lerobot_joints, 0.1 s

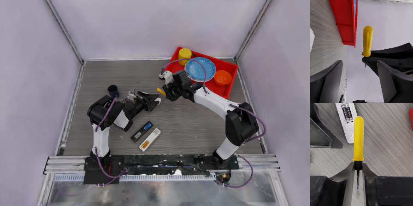R joints 32 96 70 -22 -10 -11, 350 -48 128, 46 52 -72, 75 -67 -1, 13. L joints -30 118 30 87 15 -92, 344 20 104, 71 -70 -2, 5 2 100, 61. Camera -166 16 953, 49 1 -87, -1 -100 -2
{"right_j1.pos": 32.4, "right_j2.pos": 95.7, "right_j3.pos": 70.5, "right_j4.pos": -21.8, "right_j5.pos": -10.4, "right_j6.pos": -10.9, "right_grip.pos": 14, "left_j1.pos": -29.6, "left_j2.pos": 117.5, "left_j3.pos": 29.7, "left_j4.pos": 86.8, "left_j5.pos": 15.0, "left_j6.pos": -92.3, "left_grip.pos": 69}

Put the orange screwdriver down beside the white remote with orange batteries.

{"right_j1.pos": 32.4, "right_j2.pos": 95.7, "right_j3.pos": 70.5, "right_j4.pos": -21.8, "right_j5.pos": -10.4, "right_j6.pos": -10.9, "right_grip.pos": 0, "left_j1.pos": -30.5, "left_j2.pos": 119.4, "left_j3.pos": 33.4, "left_j4.pos": 84.8, "left_j5.pos": 14.4, "left_j6.pos": -92.5, "left_grip.pos": 68}
